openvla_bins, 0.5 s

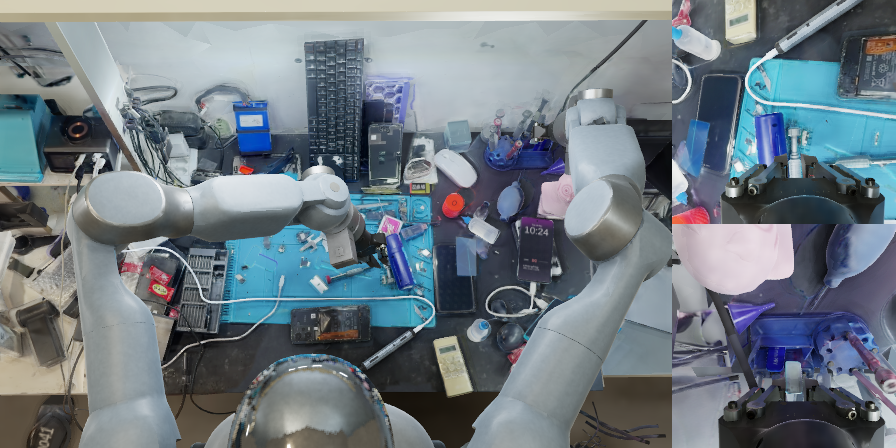R 451 -199 1374, -2 -8 100, -100 2 -2, 18. L 98 85 1285, 41 41 81, -90 29 31, 16. Camera 1269, 1 -38 -93

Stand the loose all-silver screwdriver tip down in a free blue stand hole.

127 130 131 128 128 128 8 129 131 132 128 127 127 25
